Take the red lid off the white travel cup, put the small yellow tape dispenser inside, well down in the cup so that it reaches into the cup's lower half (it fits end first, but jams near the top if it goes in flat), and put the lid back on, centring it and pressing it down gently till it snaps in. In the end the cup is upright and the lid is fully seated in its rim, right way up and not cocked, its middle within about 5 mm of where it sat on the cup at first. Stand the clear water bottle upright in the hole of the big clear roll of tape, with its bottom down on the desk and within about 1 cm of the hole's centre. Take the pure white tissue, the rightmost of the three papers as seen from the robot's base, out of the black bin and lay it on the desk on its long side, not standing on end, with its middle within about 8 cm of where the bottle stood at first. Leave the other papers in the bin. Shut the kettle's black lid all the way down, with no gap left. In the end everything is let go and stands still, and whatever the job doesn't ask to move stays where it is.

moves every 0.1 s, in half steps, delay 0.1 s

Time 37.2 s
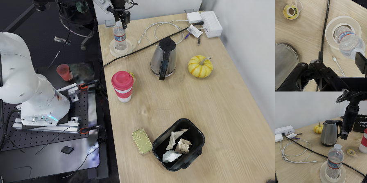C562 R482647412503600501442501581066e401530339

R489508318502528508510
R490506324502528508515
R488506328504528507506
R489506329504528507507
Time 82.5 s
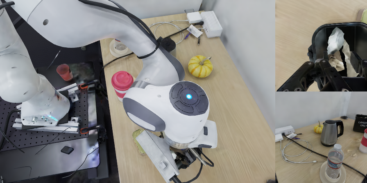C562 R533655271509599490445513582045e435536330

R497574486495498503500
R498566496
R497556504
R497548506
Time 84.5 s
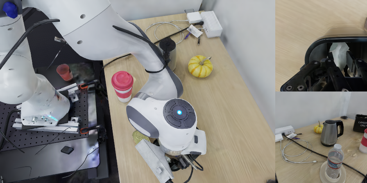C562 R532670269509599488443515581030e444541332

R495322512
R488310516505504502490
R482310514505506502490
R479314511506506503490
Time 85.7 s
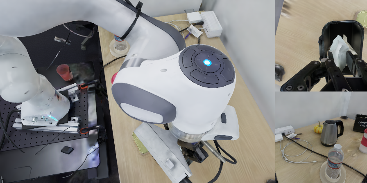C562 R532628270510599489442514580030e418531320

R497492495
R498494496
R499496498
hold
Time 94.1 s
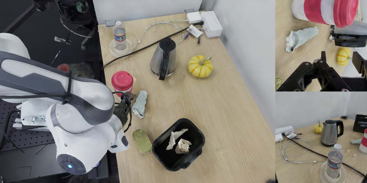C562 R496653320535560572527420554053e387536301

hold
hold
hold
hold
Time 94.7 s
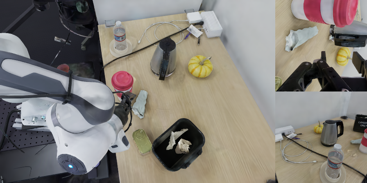C562 R497653320535560572526420554053e388536301

done
